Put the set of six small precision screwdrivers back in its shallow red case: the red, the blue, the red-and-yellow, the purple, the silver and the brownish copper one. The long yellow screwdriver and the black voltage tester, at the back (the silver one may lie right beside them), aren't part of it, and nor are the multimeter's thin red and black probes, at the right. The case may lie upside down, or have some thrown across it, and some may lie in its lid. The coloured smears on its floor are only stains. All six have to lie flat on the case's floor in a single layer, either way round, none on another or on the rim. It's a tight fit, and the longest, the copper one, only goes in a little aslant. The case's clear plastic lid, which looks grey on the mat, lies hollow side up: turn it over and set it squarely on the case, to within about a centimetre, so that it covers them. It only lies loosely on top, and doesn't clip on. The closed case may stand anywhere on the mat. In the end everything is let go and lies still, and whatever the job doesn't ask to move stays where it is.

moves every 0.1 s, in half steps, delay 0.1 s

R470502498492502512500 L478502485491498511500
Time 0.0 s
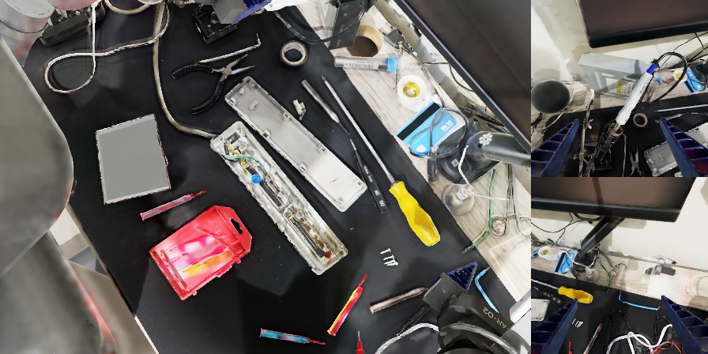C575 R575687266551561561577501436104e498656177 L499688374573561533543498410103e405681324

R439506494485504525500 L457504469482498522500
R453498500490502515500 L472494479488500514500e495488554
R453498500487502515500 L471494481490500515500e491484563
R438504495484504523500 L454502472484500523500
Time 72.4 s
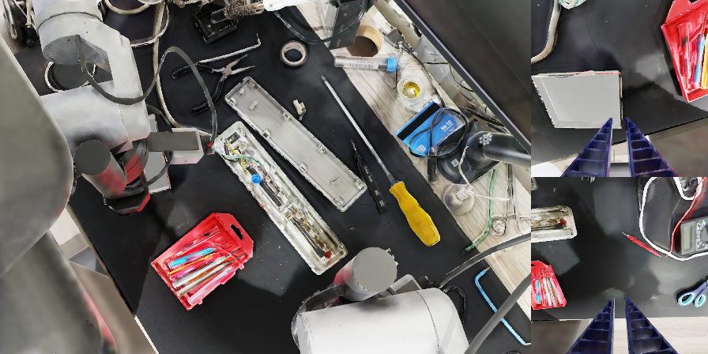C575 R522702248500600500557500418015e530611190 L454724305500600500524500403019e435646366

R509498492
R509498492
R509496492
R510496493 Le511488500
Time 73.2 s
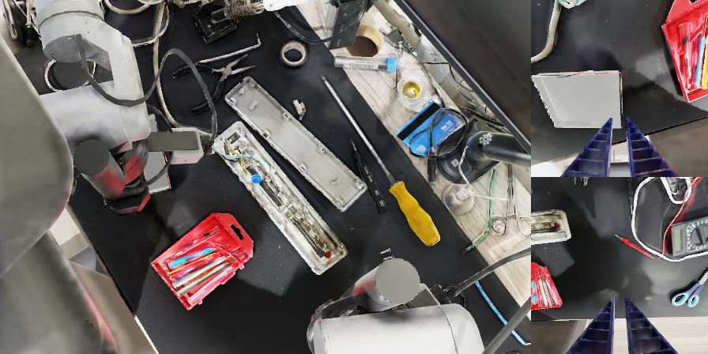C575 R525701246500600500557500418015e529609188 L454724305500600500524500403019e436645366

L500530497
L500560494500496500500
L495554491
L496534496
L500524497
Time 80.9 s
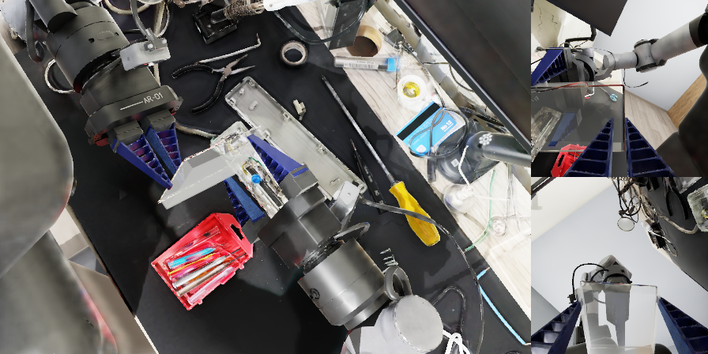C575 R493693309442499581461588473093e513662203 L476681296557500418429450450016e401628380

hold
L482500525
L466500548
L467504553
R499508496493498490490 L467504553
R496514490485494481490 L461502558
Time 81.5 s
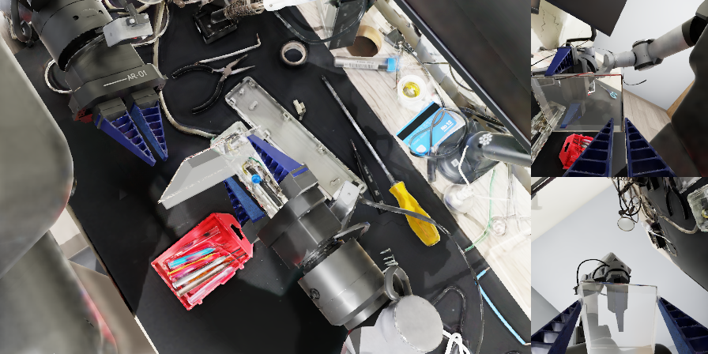C575 R493693309442501581462588472093e514661203 L470680304557499418429450451016e397625380

R495510488485492481490 L466504554
R493510487488492481490 L464504553e468490495
R493514487485492478490 L460504557e468492495
R495512488485492481490 L467504555
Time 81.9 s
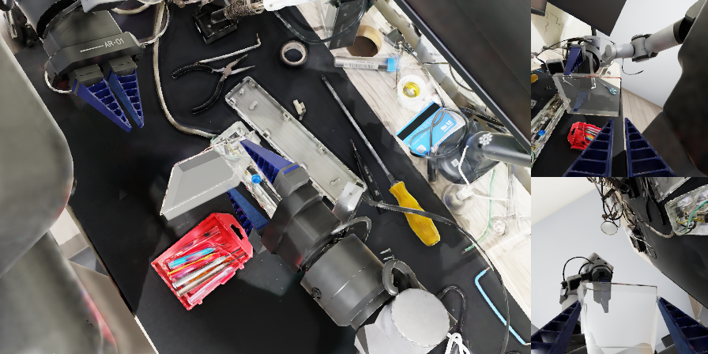C575 R492696307439518577476589460093e518655200 L462680315557499418429450451016e392621380

R492512486484490477490 L483502529
R492518483480488472490 L496502507
R491516481478488471490
R491518481480488470490
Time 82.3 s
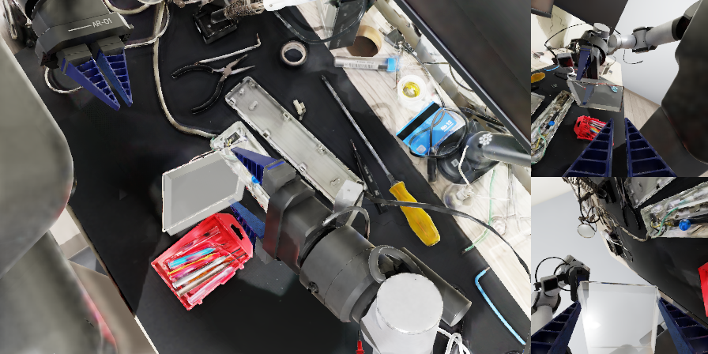C575 R491700304440540569495585447093e525646199 L459681320557500418429450451016e390620379

R491516481480486470490
R491516481477486469490
R494516481477486469490
R491516481480486470490e522464529
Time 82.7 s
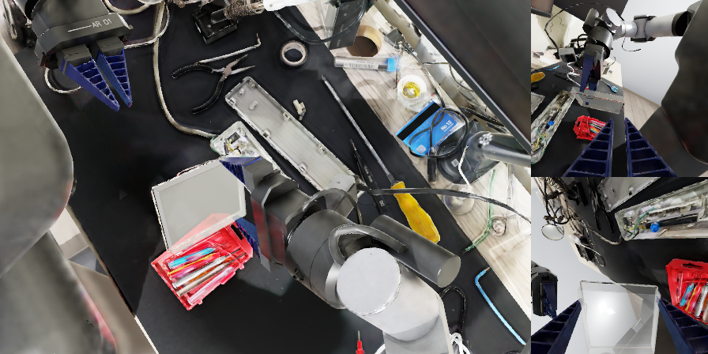C575 R490704300446563555518573434093e531635203 L459681320557500418429450451016e390620379

R494518481480488470490e517472533
R489516483478488471490
R489516483478486471490
R489516480478484471490
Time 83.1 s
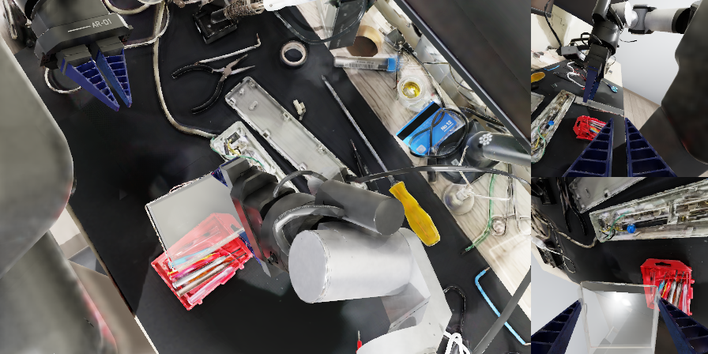C575 R489708296458582539537555425093e535628211 L459681320557500418429450451016e390620379

R492518480478486471490
R492518483478486471490
R491518481478486471490
R492518483478486471490
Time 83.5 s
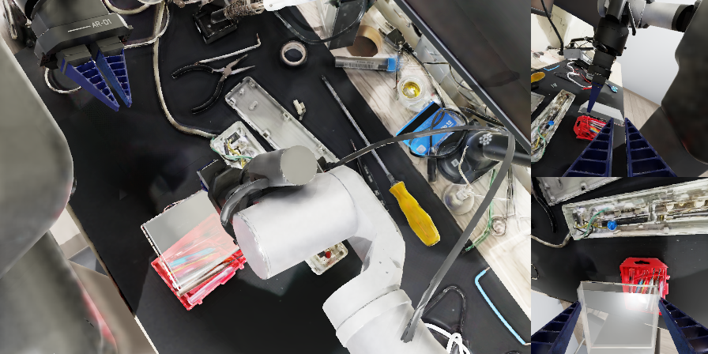C575 R488712292475594522554532422093e537626224 L459681320557500418429450451016e390620379

R494524481477486469490
R494528481477488469490
R498532489485492481490e481526553
R500530494492496491490e487528521
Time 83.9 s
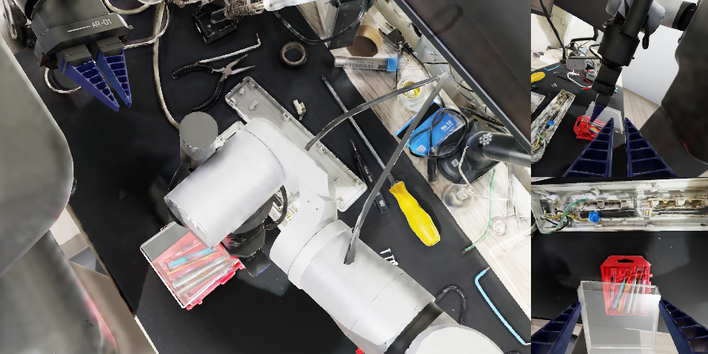C575 R486717288494600505565508424093e534627240 L459681320557500418429450451016e390620379

R502528496496500496490
R500524497497498497490
R499520496
R499516499497500497490
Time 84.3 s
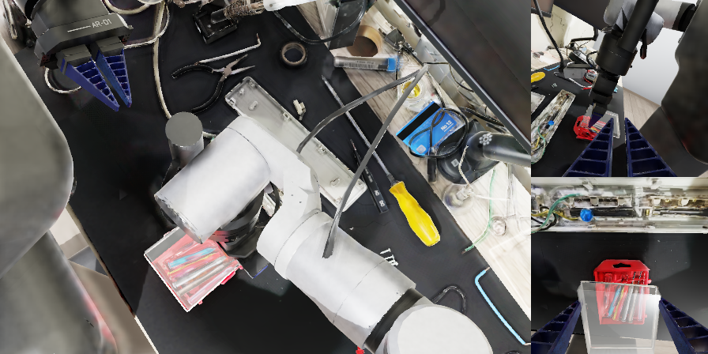C575 R487722288497600502566503425093e532631243 L459681320557500418429450451016e390620379

R499514499
R500512497497498497490
R500514497
R501514499
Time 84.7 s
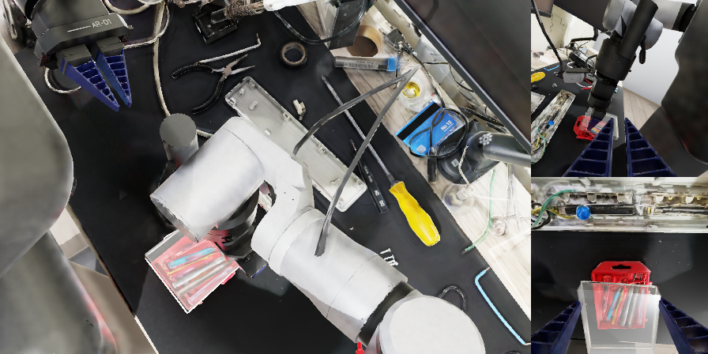C575 R486725287499600501567501425093e531632245 L459681320557500418429450451016e390620379

R501508499
hold
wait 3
R500510500
R500518500
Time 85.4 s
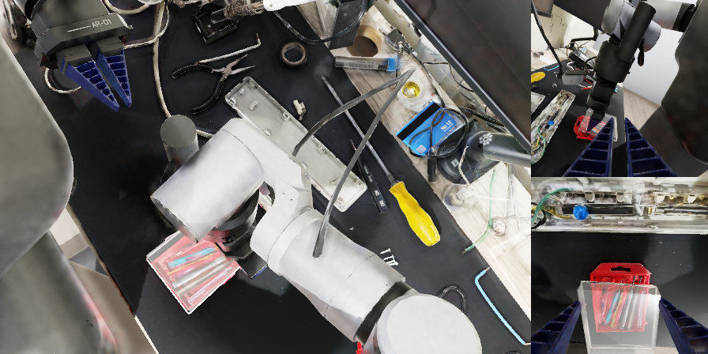C575 R487726287499600500567501426093e531633245 L459681320557500418429450451016e390620379

R499518499
R500514500
R500512500
R500510500
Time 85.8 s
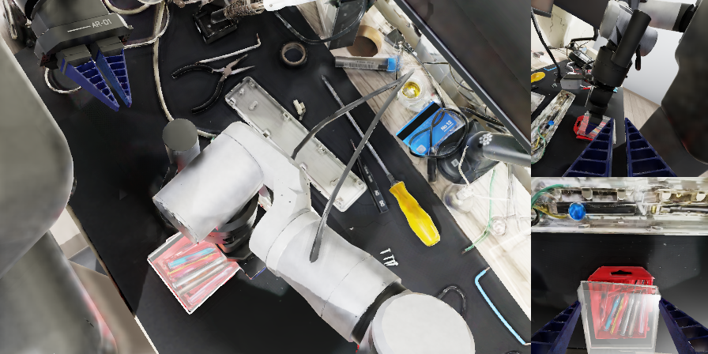C575 R486729287499600500567501426093e530635245 L459681320557500418429450451016e390620379

R500510500
R500510500
R501508499
R500504500499500499514
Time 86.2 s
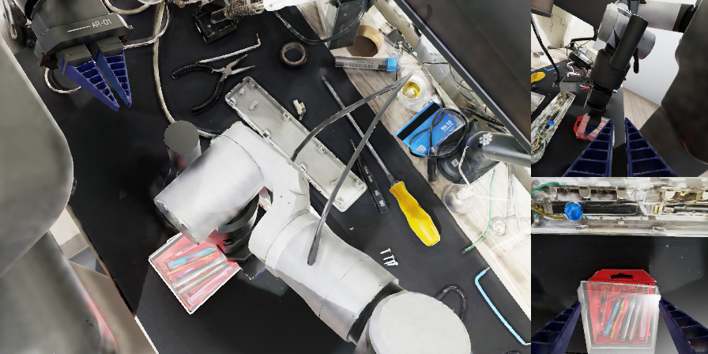C575 R486731287499600500567501426093e530636245 L459681320557500418429450451016e390620379

R500502500499500499511
R500500500500500500509
hold
hold
